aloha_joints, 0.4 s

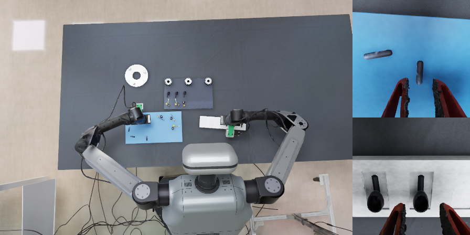R joints 15 139 -52 -28 -89 -85, 326 -187 44, 0 1 -100, 11 99 1, 28. L joints -17 126 -60 24 80 -70, 348 302 31, 0 0 -100, 3 -100 0, 20. Camera 170 116 1482, 13 -1 -99, -4 -100 0
[-0.293, 2.202, -1.052, 0.427, 1.393, -1.221, 0.24, 0.264, 2.423, -0.910, -0.483, -1.548, -1.487, 0.33]

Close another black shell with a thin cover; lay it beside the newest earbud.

[-0.281, 2.211, -1.068, 0.436, 1.389, -1.216, 0.25, 0.252, 2.427, -0.923, -0.495, -1.548, -1.487, 0.33]
